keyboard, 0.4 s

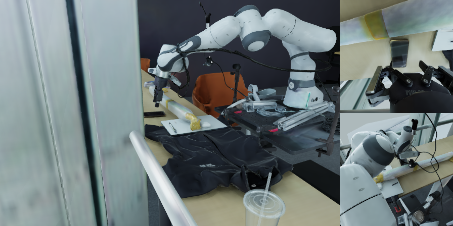R -83 463 1383, -24 97 -4, 17 0 -99, 89. Camera 534, 0 35 94, 100 0 0

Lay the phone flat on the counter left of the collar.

> a1 w6 x1
